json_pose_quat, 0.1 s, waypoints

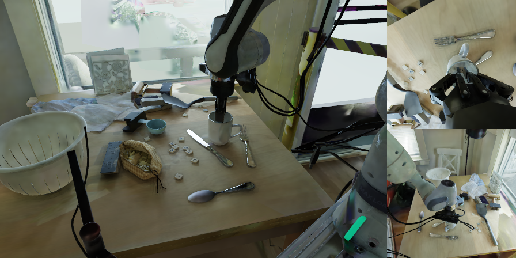R 494 -22 73, -1 0 -100, -68 73 0, 17. Camera -61 539 558, 65 -53 -54, -63 -78 0
{"arm": {"position": [0.494, -0.022, 0.073], "rotation": [0.002, 0.366, -0.931, -0.001], "gripper": 0.017}}

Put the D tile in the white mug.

{"arm": {"position": [0.493, -0.027, 0.075], "rotation": [0.001, 0.365, -0.931, 0.000], "gripper": 0.003}}
